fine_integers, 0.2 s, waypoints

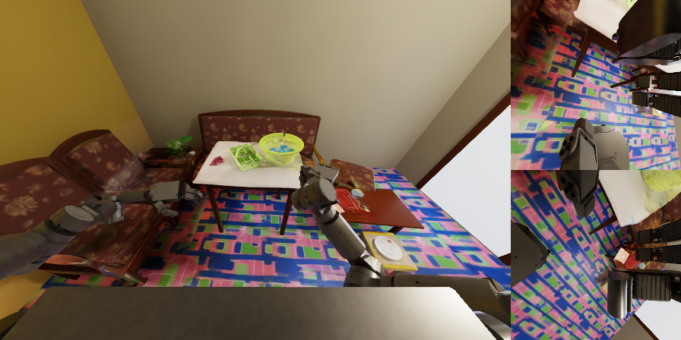R 542 -291 231, 12 5 -99, -33 95 1, 85, tips -59 -46 148, -85 -142 146, -60 -161 144, -6 -90 64. L 505 355 118, -2 -5 -100, 62 -79 2, 86, tips -60 66 140, -76 159 130, -57 190 129, -11 105 32. Base. Camera 55 -2 725, 78 0 -63, 0 -100 1
54203,-29051,23125,-4992,29762,403,8453,-5916,-4582,14754,-8459,-14237,14607,-6012,-16119,14365,-557,-9003,6375,50546,35478,11815,29318,10158,-553,8618,-5974,6571,14004,-7588,15933,13004,-5654,19013,12896,-1099,10480,3234,0,0,0

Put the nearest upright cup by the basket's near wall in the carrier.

54688,-28461,23513,-5145,30022,364,8075,-5916,-4624,14740,-8457,-14233,14607,-6009,-16113,14365,-556,-9004,6379,50919,35783,12046,29100,10447,-1147,8868,-5970,6608,13986,-7588,15933,13004,-5644,18993,12899,-1104,10481,3217,-3,-2,1
